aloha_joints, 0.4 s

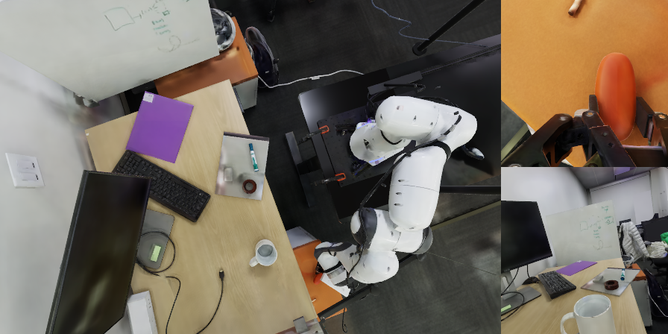R joints 59 88 2 -69 -132 166 -32, 304 571 -191, 41 38 -83, 64 -77 -4, 39. Camera 519 29 1126, -3 -8 -100, -95 31 0
[1.025, 1.541, 0.034, -1.204, -2.306, 2.902, -0.562, 0.45]

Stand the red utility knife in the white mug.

[1.017, 1.492, 0.037, -1.269, -2.359, 2.893, -0.505, 0.01]
